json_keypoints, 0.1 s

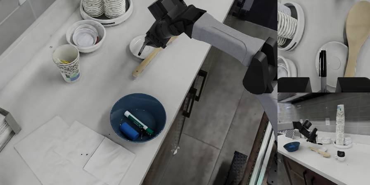R 578 -125 99, 54 -40 -74, -82 -7 -56, 7. Camera 254 554 895, 26 -49 -83, -89 -47 0
{"arm": {"points": [513.4, -77.1, 188.4, 589.5, -123.7, 106.9, 566.9, -125.5, 91.5]}}

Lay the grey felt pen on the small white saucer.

{"arm": {"points": [530.5, -99.6, 163.1, 602.8, -146.5, 78.9, 586.2, -147.9, 67.9]}}
